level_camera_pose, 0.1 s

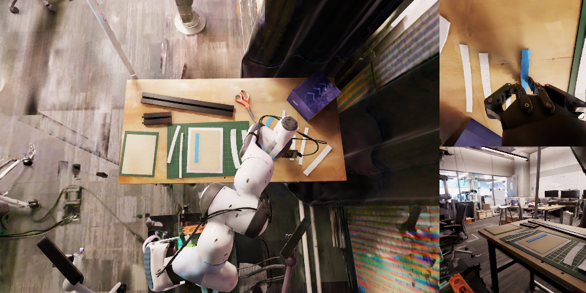R 289 1295 323, -1 100 -1, -99 -1 11, 19. Camera 1308, 0 97 24, 100 0 0
R572824331499600499401499511019

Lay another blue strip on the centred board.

R572822331500600500401500511000
